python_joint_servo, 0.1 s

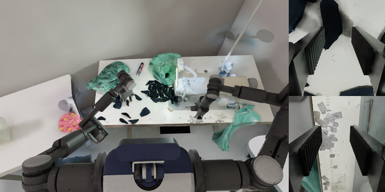R joints -7 51 -2 -111 77 85 -17, 379 -309 91, 10 -1 -99, 99 -1 10, 35. L joints -124 -105 136 -78 -17 112 -89, 507 119 20, -1 -1 -100, 60 -80 0, 34. Camera -44 3 1221, 44 0 -90, -2 -100 -2
right.servo_j([-0.118, 0.887, -0.036, -1.933, 1.345, 1.477, -0.291])
right.gripper.move(0.035)
left.servo_j([-2.173, -1.834, 2.371, -1.365, -0.297, 1.951, -1.557])
left.gripper.move(0.034)

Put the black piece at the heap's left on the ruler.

right.gripper.move(0.037)
left.servo_j([-2.186, -1.804, 2.405, -1.355, -0.336, 1.926, -1.580])
left.gripper.move(0.030)
